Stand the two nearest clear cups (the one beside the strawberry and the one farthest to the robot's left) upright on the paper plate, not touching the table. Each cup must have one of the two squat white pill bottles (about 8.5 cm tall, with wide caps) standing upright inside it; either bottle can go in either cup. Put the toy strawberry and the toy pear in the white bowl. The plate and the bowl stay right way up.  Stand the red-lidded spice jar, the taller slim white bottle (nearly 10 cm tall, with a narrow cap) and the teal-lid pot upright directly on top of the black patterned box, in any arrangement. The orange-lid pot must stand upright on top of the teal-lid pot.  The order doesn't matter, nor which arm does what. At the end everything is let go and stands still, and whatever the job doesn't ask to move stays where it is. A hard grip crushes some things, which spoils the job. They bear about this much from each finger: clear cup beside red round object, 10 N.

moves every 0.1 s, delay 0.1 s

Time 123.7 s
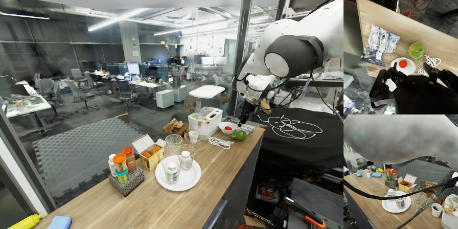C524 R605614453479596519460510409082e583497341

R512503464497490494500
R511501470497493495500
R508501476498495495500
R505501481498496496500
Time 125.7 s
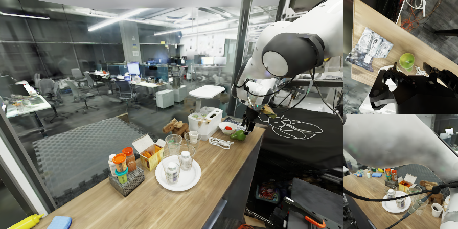C524 R608620443486598514476510404082e580496340

R499498499
hold
hold
hold
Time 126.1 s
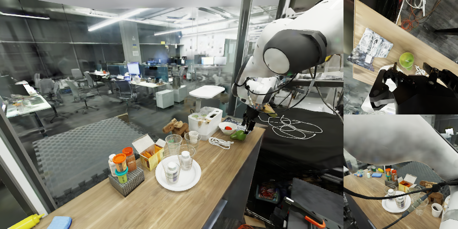C524 R608619443486598514475510404082e580495339

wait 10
R499509503
R498517505
R496525506
R495532509
R495532512
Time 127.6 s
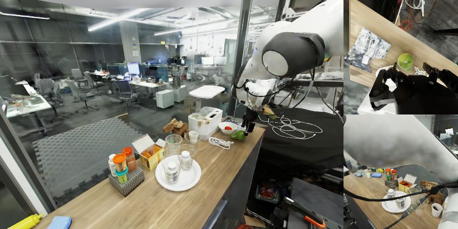C524 R607624441486598512475508403082e580497340

R496531515
R498522516
R499514515503501501500
R499507514503501502500
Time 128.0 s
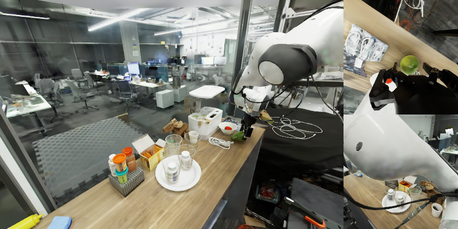C524 R606631442487599510476507403082e580502342

R499503513503502502500
R498501512503502502500
R498502511503502502500
R498502509502501501460
